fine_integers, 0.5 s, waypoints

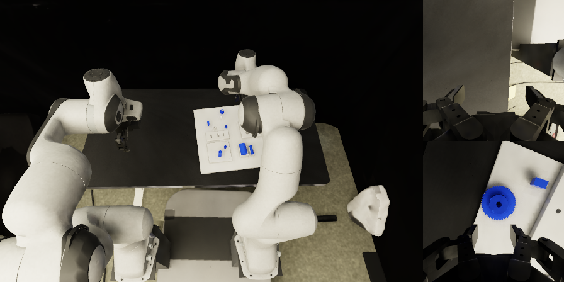R 670 -228 72, 0 -1 -100, -90 -44 1, 47. L 324 250 297, -4 1 -100, -100 0 4, 85. Camera -182 -46 1140, 50 -2 -86, -3 -100 1
67007,-22793,7218,26567,-16619,42,4657,32372,25039,29651,22034,-22052,-497,8491

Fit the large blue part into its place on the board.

67754,-26163,5859,27237,-15545,-10,4621,32371,25039,29650,22034,-22053,-497,8492
